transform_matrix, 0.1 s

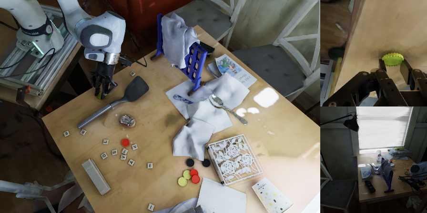R 344 -176 18, -16 -56 -81, 97 -25 -2, 30. Camera 738 -534 820, -14 43 -89, 95 30 0
matrix: 0.191 0.969 -0.157 0.344 0.791 -0.247 -0.561 -0.176 -0.582 -0.017 -0.813 0.018; gripper: 0.030

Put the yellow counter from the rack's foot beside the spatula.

matrix: 0.198 0.969 -0.147 0.344 0.793 -0.246 -0.557 -0.174 -0.576 -0.007 -0.817 0.018; gripper: 0.000
